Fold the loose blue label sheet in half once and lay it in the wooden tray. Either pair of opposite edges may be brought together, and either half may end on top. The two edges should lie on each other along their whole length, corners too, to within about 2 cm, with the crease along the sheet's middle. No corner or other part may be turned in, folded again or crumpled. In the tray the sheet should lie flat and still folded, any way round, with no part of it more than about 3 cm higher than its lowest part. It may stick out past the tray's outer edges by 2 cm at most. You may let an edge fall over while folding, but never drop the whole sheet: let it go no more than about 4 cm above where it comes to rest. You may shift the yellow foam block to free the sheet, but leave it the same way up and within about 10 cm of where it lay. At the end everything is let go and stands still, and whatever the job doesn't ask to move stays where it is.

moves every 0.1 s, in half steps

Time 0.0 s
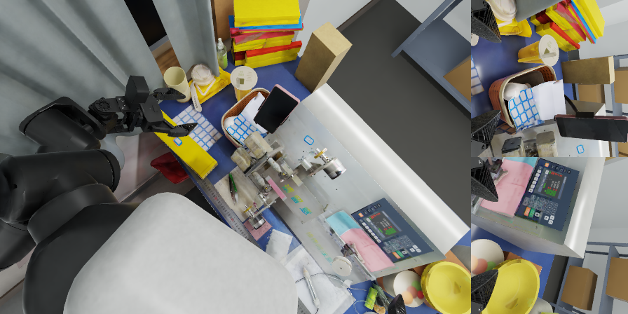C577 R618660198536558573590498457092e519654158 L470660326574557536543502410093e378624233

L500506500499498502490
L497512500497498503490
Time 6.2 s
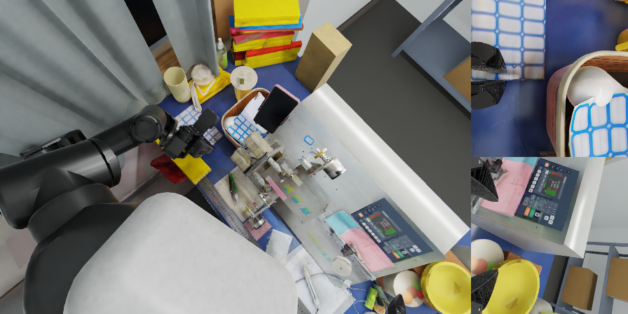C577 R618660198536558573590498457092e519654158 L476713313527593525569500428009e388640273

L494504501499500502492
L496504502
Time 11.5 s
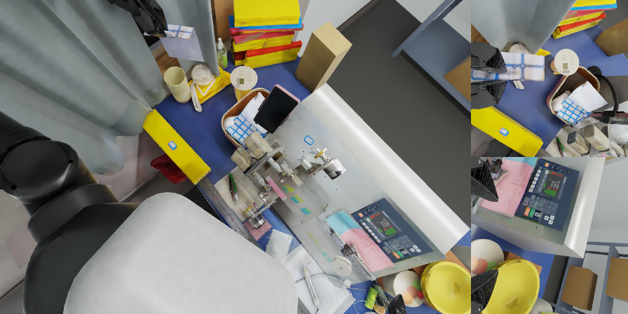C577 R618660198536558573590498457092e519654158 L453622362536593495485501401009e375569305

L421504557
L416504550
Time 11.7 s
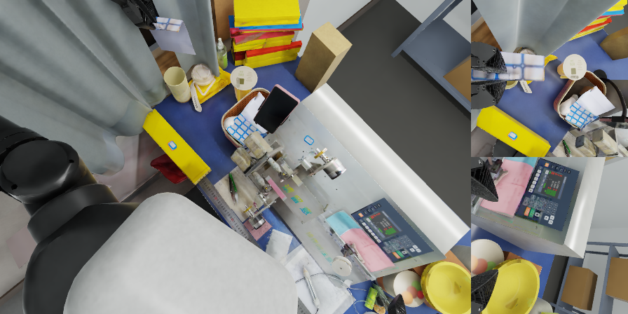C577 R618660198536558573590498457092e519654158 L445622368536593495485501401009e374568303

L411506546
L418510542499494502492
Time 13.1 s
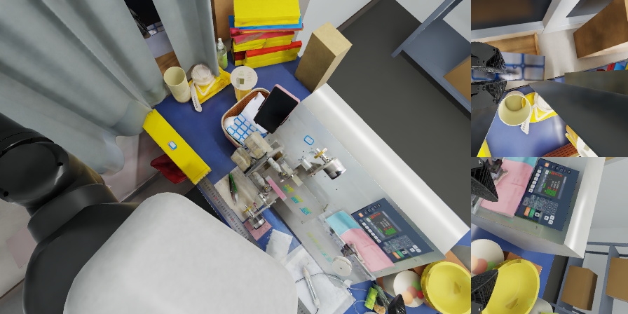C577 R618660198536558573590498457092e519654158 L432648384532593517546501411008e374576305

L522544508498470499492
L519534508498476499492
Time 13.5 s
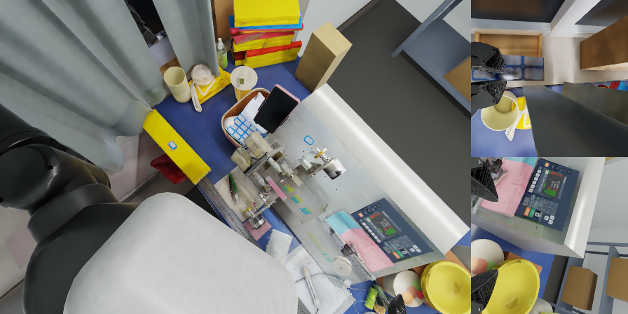C577 R618660198536558573590498457092e519654158 L435656385528593523563501422009e377580309

L507514503500490500492
L504506501
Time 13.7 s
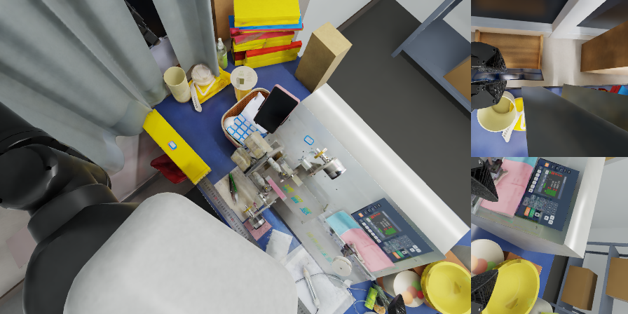C577 R618660198536558573590498457092e519654158 L436657386527593524565501424008e378581310

hold
hold
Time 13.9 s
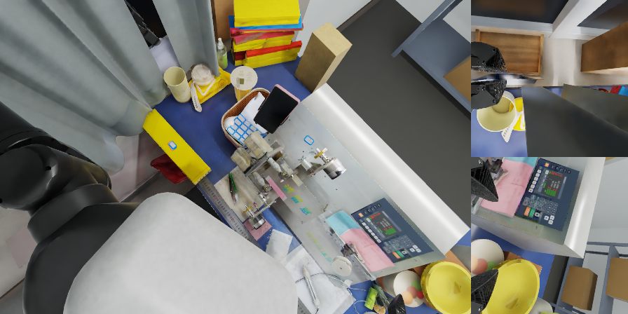C577 R618660198536558573590498457092e519654158 L436657386527593524565501424008e378581310

hold
hold
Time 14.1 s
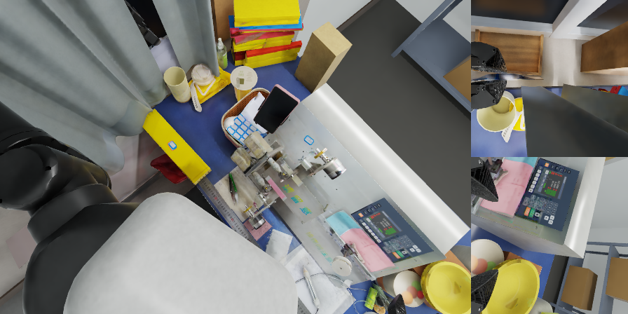C577 R618660198536558573590498457092e519654158 L436657386527593524565501424008e378581310

hold
hold
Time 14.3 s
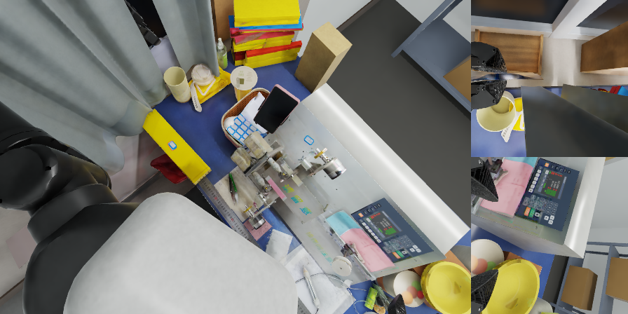C577 R618660198536558573590498457092e519654158 L436657386527593524565500424008e378581310

hold
hold
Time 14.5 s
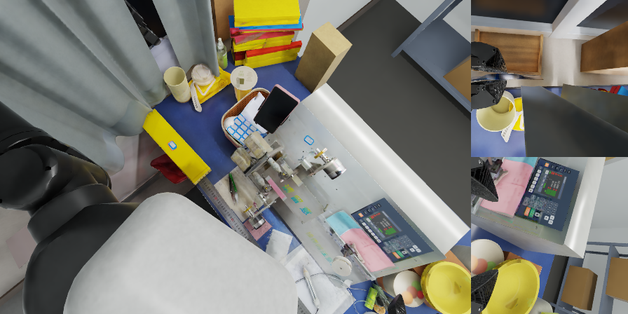C577 R618660198536558573590498457092e519654158 L436657386527593524565500424008e378581310

hold
hold
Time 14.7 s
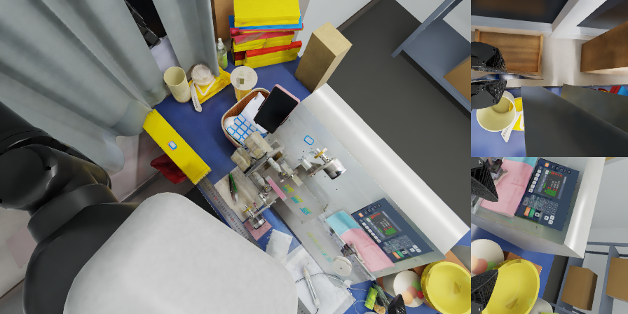C577 R618660198536558573590498457092e519654158 L436657386527593524565500424008e378581310

hold
hold
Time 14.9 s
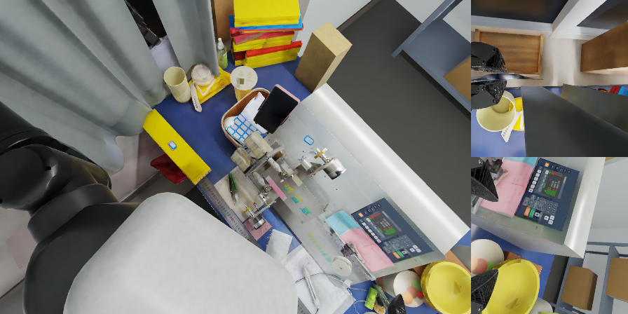C577 R618660198536558573590498457092e519654158 L436657386527593524565500424008e378581310

hold
hold
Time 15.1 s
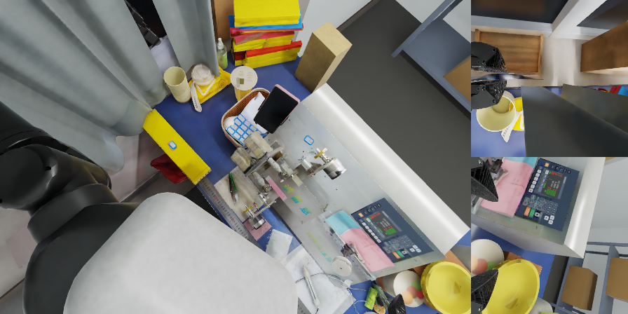C577 R618660198536558573590498457092e519654158 L436657386527593524565500424008e378581310

hold
hold
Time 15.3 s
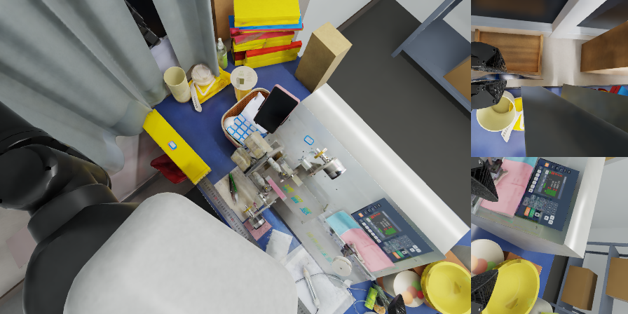C577 R618660198536558573590498457092e519654158 L436657386527593524565500424008e378581310

hold
hold
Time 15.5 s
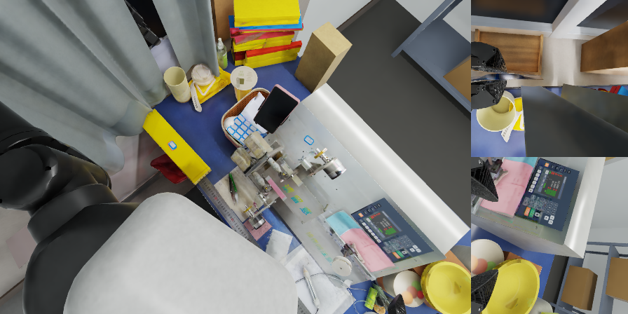C577 R618660198536558573590498457092e519654158 L436657386527593524565500424008e378581310

hold
hold
L497500503500500503492
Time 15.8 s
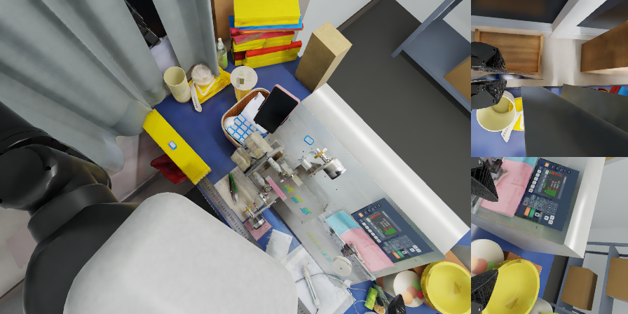C577 R618660198536558573590498457092e519654158 L436657386527593524565501424008e378581310

L496500505502498504492
L492496509508498506492
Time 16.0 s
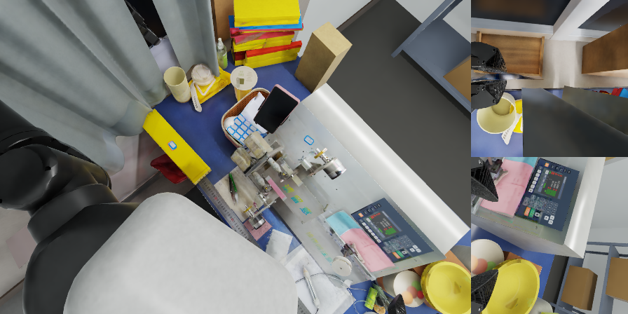C577 R618660198536558573590498457092e519654158 L435657387525593526566503425008e378581310

L490494510511498509492
L488494508511496509492
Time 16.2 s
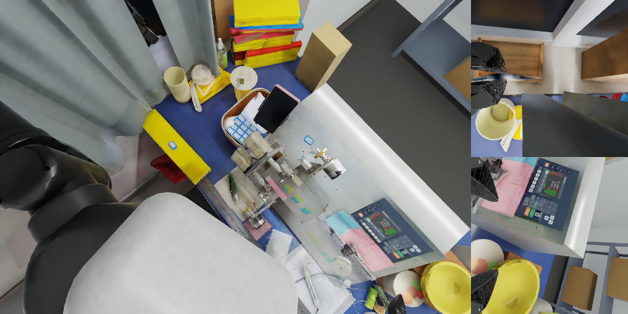C577 R618660198536558573590498457092e519654158 L434657388521593530566508426008e378581310

L487494510511496509492
L486496511510496510492
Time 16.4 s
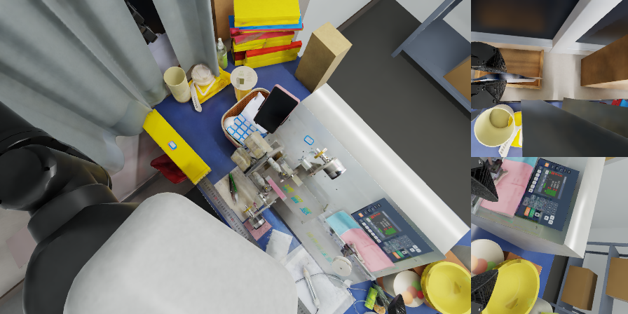C577 R618660198536558573590498457092e519654158 L432656389517593534567514427008e378581310

L487496510510498510492
L492496507508498506492e497488497
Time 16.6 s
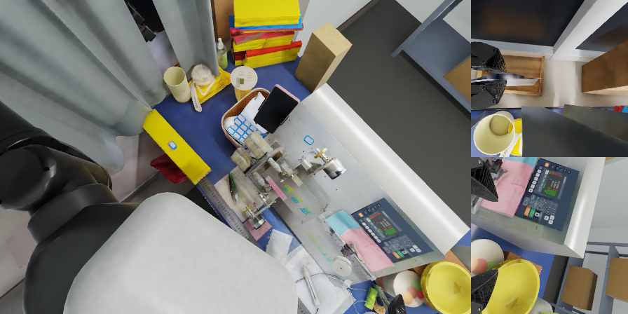C577 R618660198536558573590498457092e519654158 L431656390514592537567518428008e378581310

L496498502505500504492e497488497
L492514504503500505492
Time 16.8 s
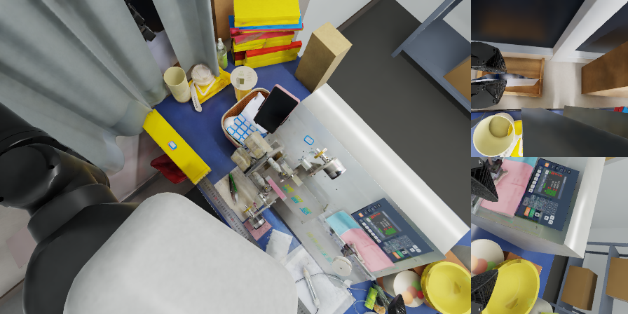C577 R618660198536558573590498457092e519654158 L431656391513591538567520429008e378580310

L493528505505500504492
L487536510503500505492
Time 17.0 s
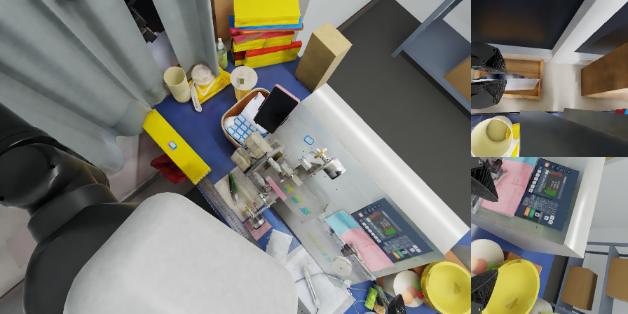C577 R618660198536558573590498457092e519654158 L431659392512591540567523429008e378580310

L478532518
L473530527
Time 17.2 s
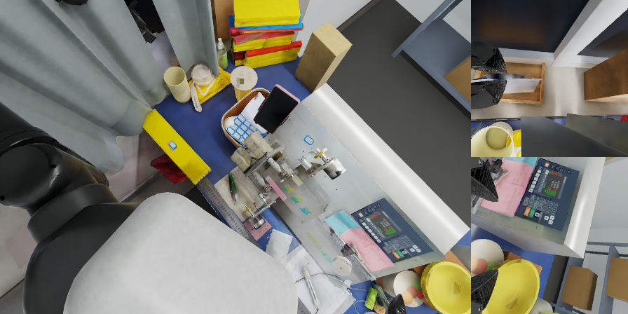C577 R618660198536558573590498457092e519654158 L428661394511591541567524429008e378580310

L471532533
L468542533497500497492
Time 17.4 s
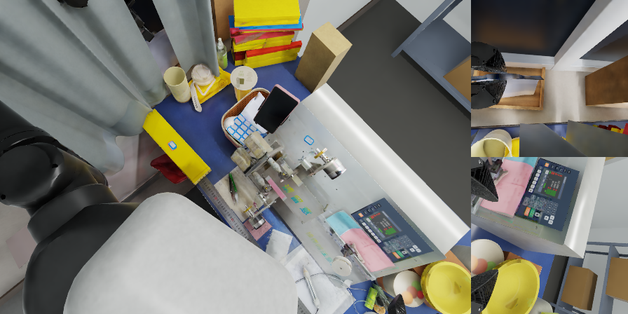C577 R618660198536558573590498457092e519654158 L426663397511591541567524429008e378580311

L469548532494500495492
L467560528493498497492
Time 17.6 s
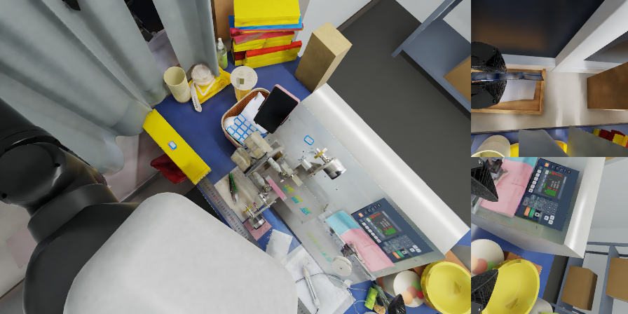C577 R618660198536558573590498457092e519654158 L423669402514591539567520429008e380581312

L470570527493498497492
L479578514493500497492
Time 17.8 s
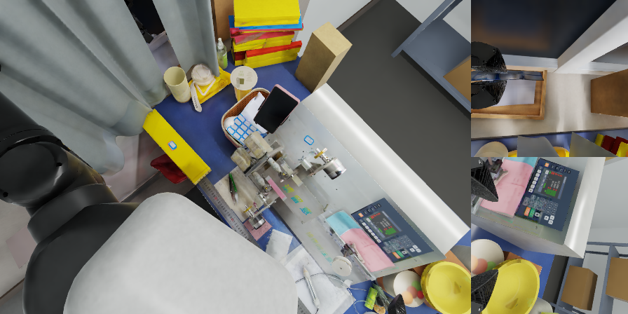C577 R618660198536558573590498457092e519654158 L421676404515592537568517429008e382582314

L483582505494500498492
L496578489493500497492
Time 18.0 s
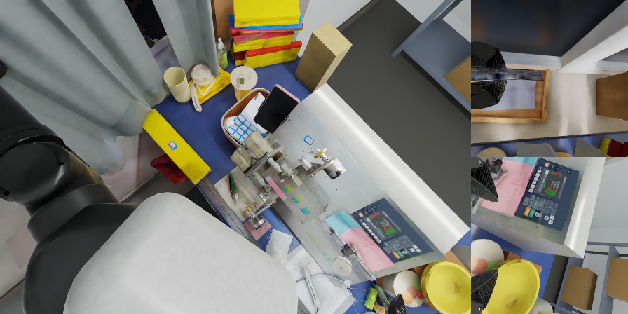C577 R618660198536558573590498457092e519654158 L421684405517592535568515428008e384583316

L505574478491500495492
L518562465488502493492
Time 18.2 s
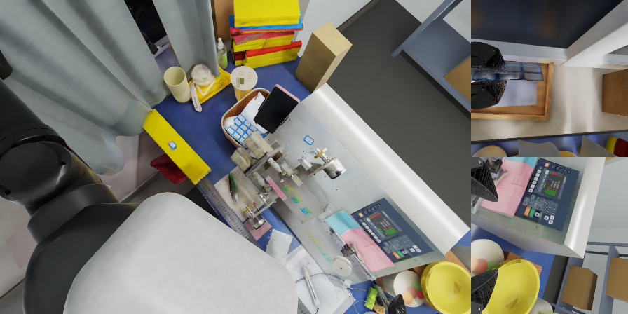C577 R618660198536558573590498457092e519654158 L422690402519593532568511428008e385584317

L526554455488502493492
L527550457491504492492
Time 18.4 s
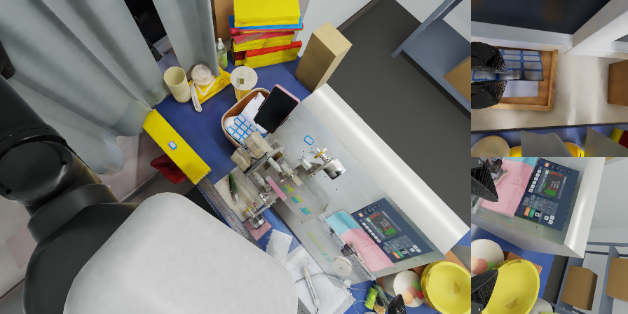C577 R618660198536558573590498457092e519654158 L425695399523593529568506427008e386585318

L524554460491506492492
L514548470493502497492
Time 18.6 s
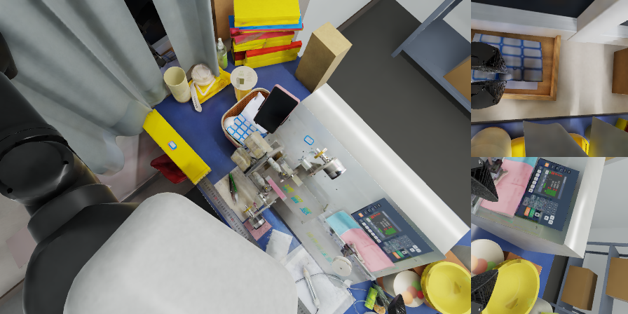C577 R618660198536558573590498457092e519654158 L428700395526593526567502426008e387586319

L505540481496500499492
L504534488
